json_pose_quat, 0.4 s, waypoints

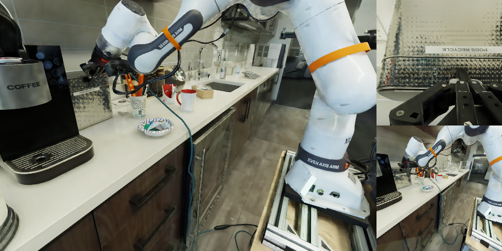R 819 227 205, 71 9 -70, -13 99 0, 0. Camera 86 637 351, 48 -77 -41, -84 -55 5
{"arm": {"position": [0.819, 0.227, 0.205], "rotation": [0.389, -0.061, 0.919, 0.026], "gripper": 0.000}}

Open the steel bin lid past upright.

{"arm": {"position": [0.831, 0.226, 0.224], "rotation": [0.382, -0.064, 0.922, 0.028]}}
